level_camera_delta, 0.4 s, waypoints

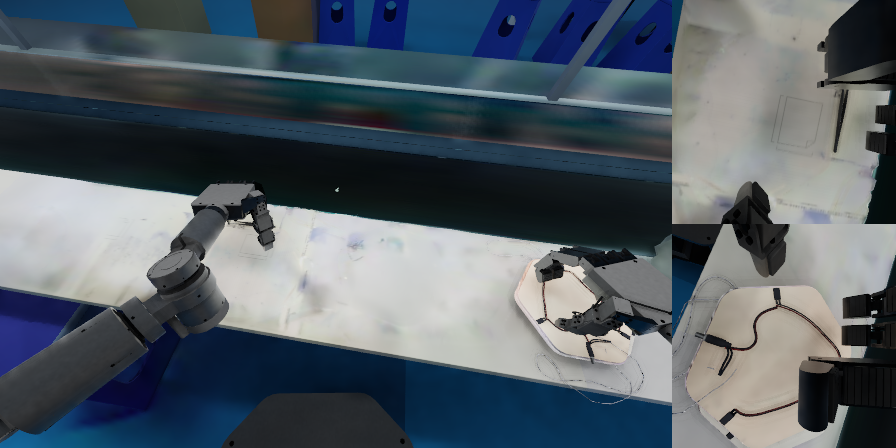R 452 518 173, -19 98 -3, -34 -9 -94, 75, tips -60 -51 146, -81 -136 145, -56 -155 142, -5 -90 65. L -186 547 356, 26 91 -31, -44 40 80, 124, tips -62 49 146, -90 185 128, -72 216 121, -11 105 33. Camera 623, 1 83 56, 100 -1 0

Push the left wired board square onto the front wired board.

R452513477511439491481t500492496i506511496m506512496r500500500 L500500500500500500501t500500500i500500500m500500500r500500500
